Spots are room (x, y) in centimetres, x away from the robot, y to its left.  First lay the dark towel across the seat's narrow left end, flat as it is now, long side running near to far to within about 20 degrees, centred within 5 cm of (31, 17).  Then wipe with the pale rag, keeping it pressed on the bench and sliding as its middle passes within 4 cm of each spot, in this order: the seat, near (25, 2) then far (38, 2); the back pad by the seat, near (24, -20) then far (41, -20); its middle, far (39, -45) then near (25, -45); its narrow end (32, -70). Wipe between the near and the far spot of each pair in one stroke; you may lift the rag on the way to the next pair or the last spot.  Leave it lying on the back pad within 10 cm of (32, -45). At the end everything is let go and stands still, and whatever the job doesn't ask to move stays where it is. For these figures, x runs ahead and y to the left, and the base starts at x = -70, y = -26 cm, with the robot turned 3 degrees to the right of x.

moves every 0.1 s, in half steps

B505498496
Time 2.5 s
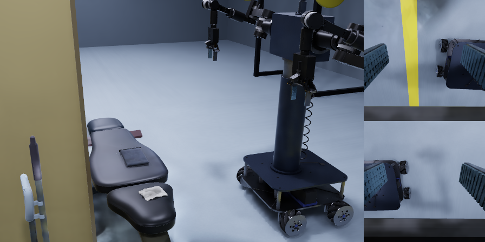C520 R549625878500600500473500596085 L623625640501600501465499594085 E500543

B509497496
R499500496 B514495496
B517493496
B518492496
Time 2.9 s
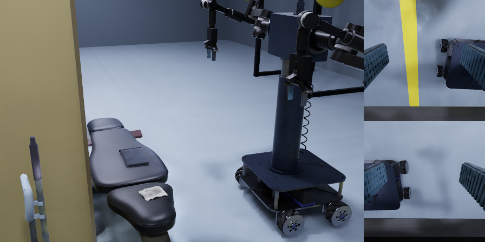C520 R546625878500600500474500597085 L619625641501600501466499594085 E500543

B518492495
B518492495
B517493495
B517493495
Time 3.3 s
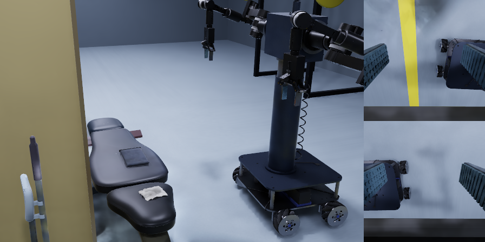C520 R542625880500600499475500597085 L612625641501600501467499594085 E500543

B517493495
B518492496
B518492496
B518492495
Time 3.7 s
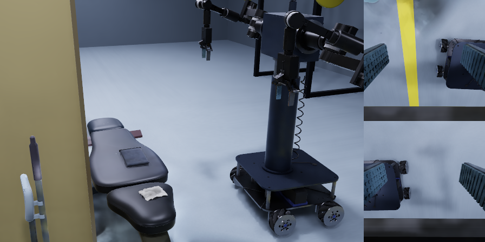C520 R538625881500600499476500597085 L606625642501600501467499595085 E500543

B518492495
B517492495
B517492495
B517492495
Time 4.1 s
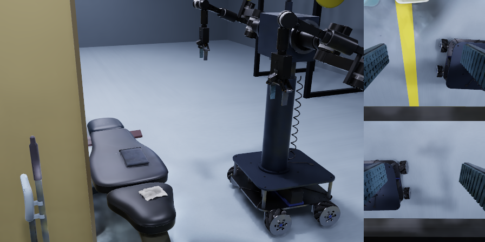C520 R534625883500600499477500597085 L600625643501600501468499595085 E500543

B518493495
B518493496
B518493496
B518492495
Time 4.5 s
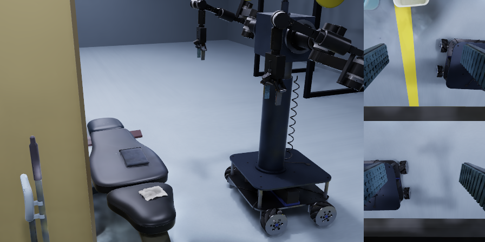C520 R530625884500600499477500597085 L594625644501600501469499595085 E500543

B517492495
B517492495
B517492495
B518493496
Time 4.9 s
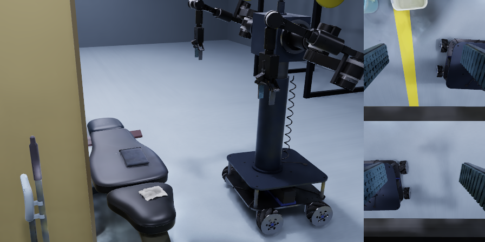C520 R526625886500600499478500598085 L587625645501600501470499595085 E500543

B518493496
B518493495
B518492495
B518492495
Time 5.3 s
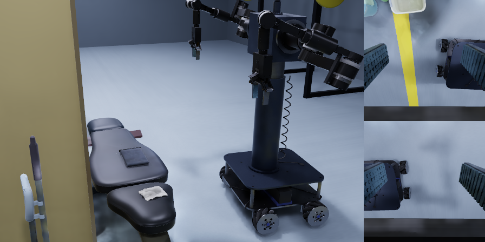C520 R522625887500600499479500598085 L581625646501600501471499596085 E500543

B518492496
B518492496
B517492495
B517492495
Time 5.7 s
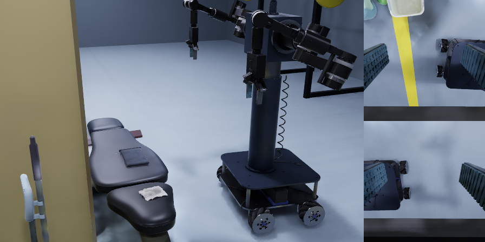C520 R517625889500600499480500598085 L575625647501600501472499596085 E500543

B517493495
B518493495
B518493495
B518492495
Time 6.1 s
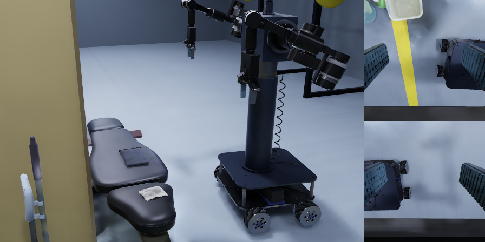C520 R514625891500600499481500598085 L569625648501600501473499596085 E500543

B518492496
B517492496
B517492496
B517493495
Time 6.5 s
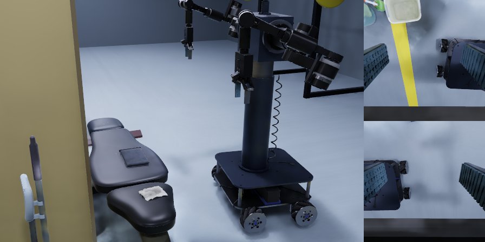C520 R509625892500600499482500598085 L563625650501600501473499596085 E500543

B518493495
B518493495
B518492495
B518492495
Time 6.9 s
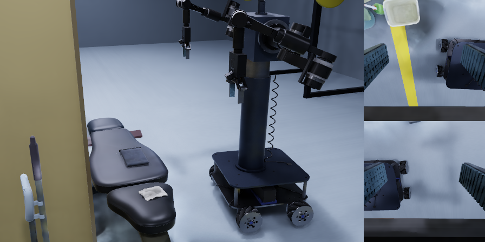C520 R505625894500600500483500599085 L556625651501600501474499597085 E500543

B518492495
B518492495
B518493496
B517493496
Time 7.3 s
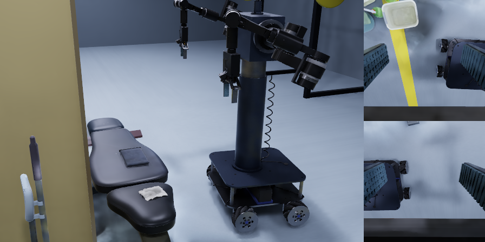C520 R501625896500600500484500599085 L550625652501600501475499597085 E500543

B517493495
B517492495
B518492495
B518492496
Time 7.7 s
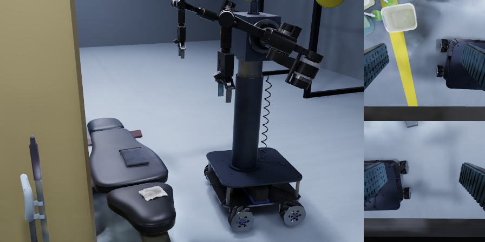C520 R498625898500600500485500599085 L544625654501600501476499597085 E500543

B518492495
B518493495
B518493496
B518493495
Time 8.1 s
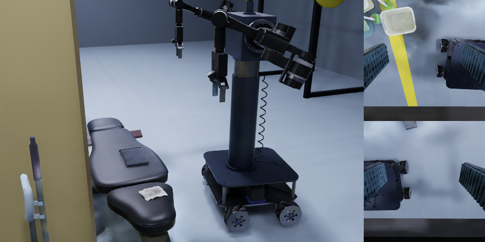C520 R493625899500600500485500599085 L538625655501600501477499597085 E500543

B518492495
B517492496
B517492496
B517493495
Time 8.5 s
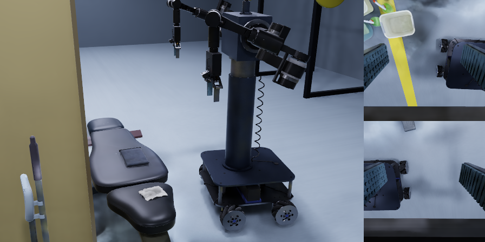C520 R490625901500600500486500599085 L532625657501600501478499597085 E500543

B518493495
B518493495
B518492495
B518492495
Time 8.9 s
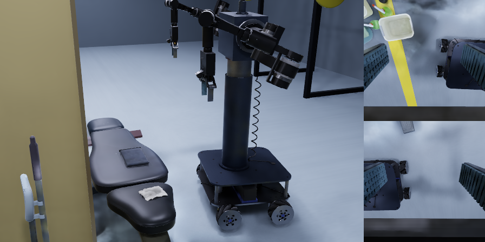C520 R486625903499600500487500599085 L526625658501600501479499598085 E500543

B518492496
B518493496
B518493496
B517493495
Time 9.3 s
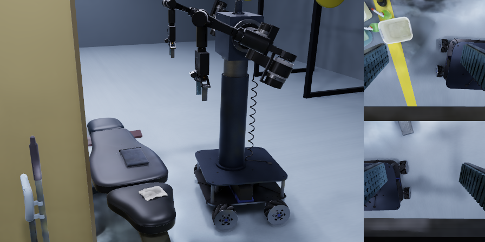C520 R482625905499600500488500599085 L520625660501600501479499598085 E500543

B517492495
B517492495
B518492495
B518493495
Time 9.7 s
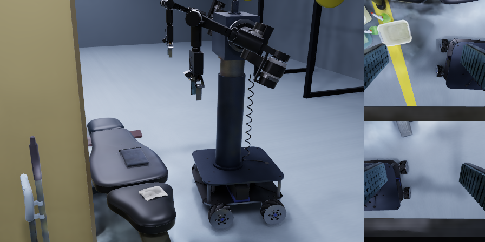C520 R478625907499600500489500599085 L513625662501600501480499598085 E500543

B518493495
B518493496
B518492496
B518492495
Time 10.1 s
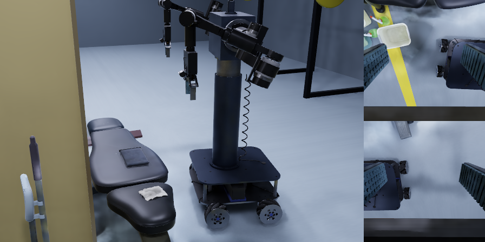C520 R474625909499600500490500599085 L507625663501600501481499598085 E500543

B518492495
B518493495
B518493495
B517493495
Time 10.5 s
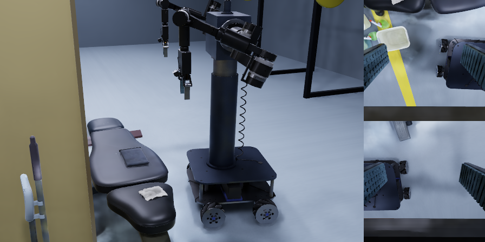C520 R470625911499600500491500600085 L501625665501600501482499598085 E500543

B517492496
B517492496
B518492496
B518493495
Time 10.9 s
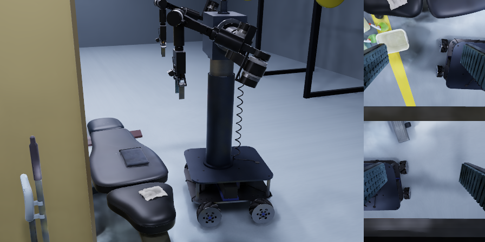C520 R466625913499600500492500600085 L495625667501600501483499599085 E500543

B518493495
B518493495
B518493495
B518492495
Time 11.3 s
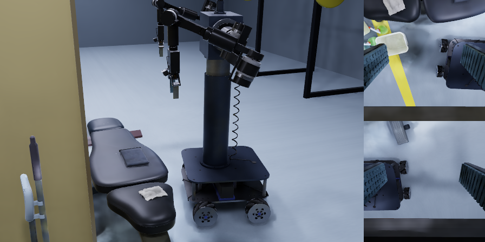C520 R462625915499600500492500600085 L489625669501600501484499599085 E500543

B518492496
B518492496
B518493495
B518493495
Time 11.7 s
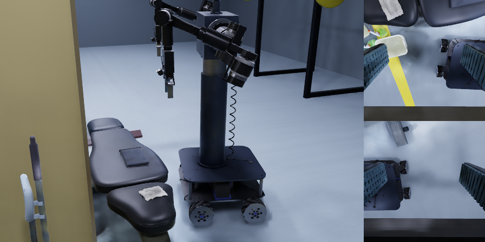C520 R459625918499600500493500600085 L483625670501600501485499599085 E500543

B517493495
B517493496
B517492496
B518492495
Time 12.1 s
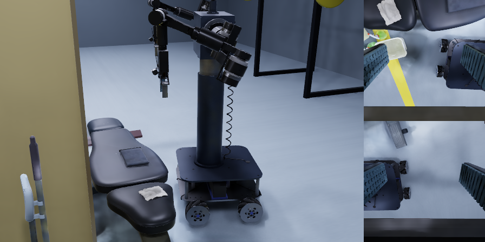C520 R455625920499600500494500600085 L477625672501600501485499599085 E500543

B518492495
B518493495
B518493495
B518493495
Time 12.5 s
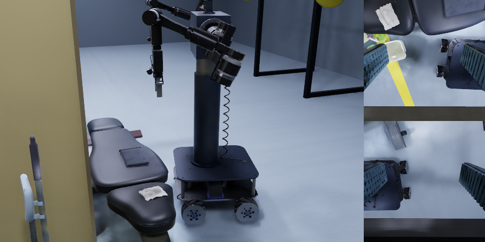C520 R451625922499600500495500600085 L471625675501600501486499599085 E500543

B518493496
B518492496
B518492496
B518492495
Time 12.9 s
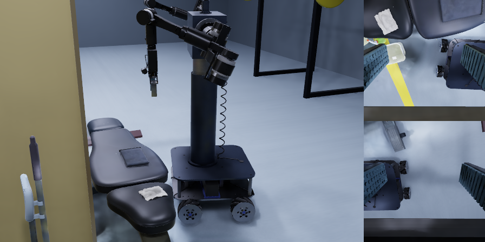C520 R447625924499600500496500600085 L465625677501600501487499599085 E500543

B518493495
B518493495
B517493495
B517493495
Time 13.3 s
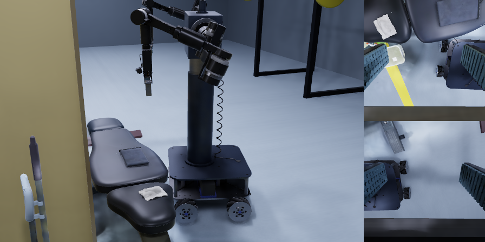C520 R444625927499600500497500600085 L459625679501600501488499599085 E500543

B517493496
B518493496
B518492495
B514494497
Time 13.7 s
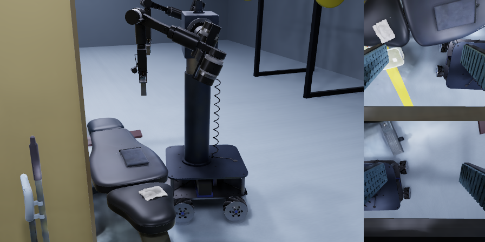C520 R440625929499600500498500600085 L454625681501600501489499599085 E500543

B509496498
hold
hold
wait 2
L500508502500488500500
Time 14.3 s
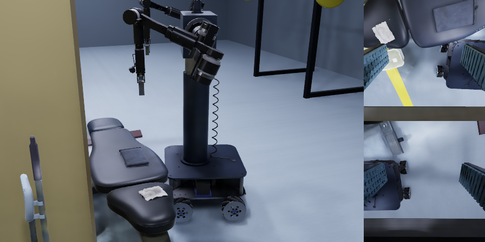C520 R439625929499600500498500600085 L452625681501600501487499599085 E500543

L498518506500476500500
L495538512500452500500
L495554516500430500500
L495566520500420500500
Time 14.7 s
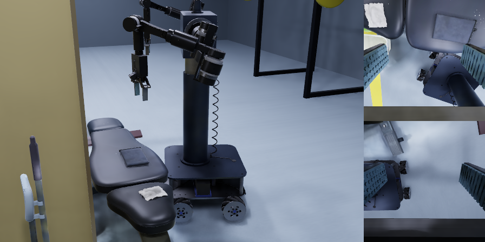C520 R439625929499600500498500600085 L451635684501600501445499584085 E500543

L495572522500412500500
L495574522500410500500
L495574520500410500500
L495574522500412498500
